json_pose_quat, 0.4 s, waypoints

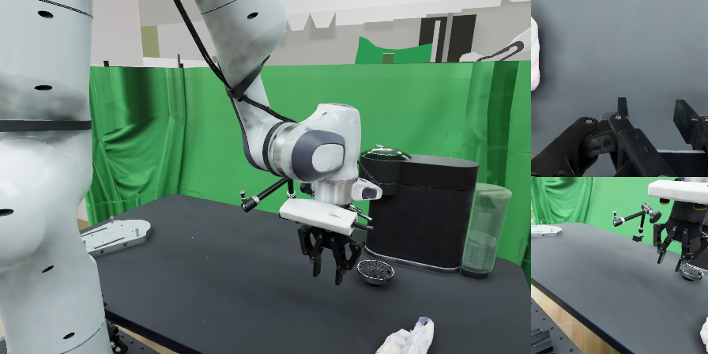R 425 -205 111, -2 -1 -100, 6 100 -1, 42. Camera -171 -431 505, 81 51 -28, 54 -84 0
{"arm": {"position": [0.425, -0.205, 0.111], "rotation": [0.008, -0.029, -1.000, 0.003], "gripper": 0.042}}

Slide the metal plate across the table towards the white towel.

{"arm": {"position": [0.427, -0.041, 0.116], "rotation": [0.000, -0.031, -1.000, -0.003]}}
